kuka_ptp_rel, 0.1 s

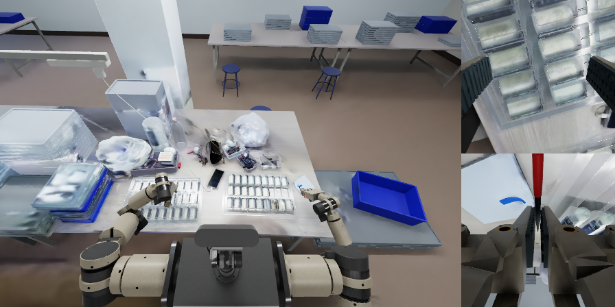R joints 125 -66 69 91 28 -74 9, 531 -498 81, 65 14 -74, -21 98 0, 4. L joints -135 -81 146 -112 -39 125 -148, 425 328 152, 16 7 -98, 97 -22 14, 75. Camera -104 0 1184, 65 -1 -76, 0 -100 2

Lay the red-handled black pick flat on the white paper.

R: PTP_REL {A1 3.66, A2 -2.01, A3 -0.86, A4 -6.08, A5 -3.89, A6 0.70, A7 4.09}
R: GRIP(0.0)
L: GRIP(75.6)
